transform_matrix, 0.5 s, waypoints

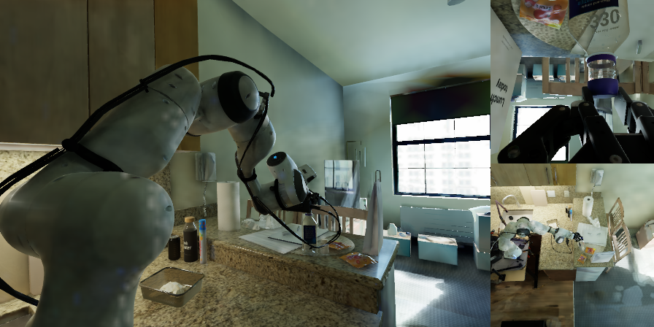R 855 41 319, 82 1 -58, -2 100 0, 29. Camera -120 -338 490, 81 59 1, 59 -81 -2
matrix: -0.578 -0.017 0.816 0.855 -0.011 1.000 0.013 0.041 -0.816 -0.001 -0.578 0.319; gripper: 0.029

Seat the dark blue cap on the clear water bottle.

matrix: -0.572 -0.023 0.820 0.855 -0.014 1.000 0.018 0.041 -0.820 -0.001 -0.573 0.301; gripper: 0.000
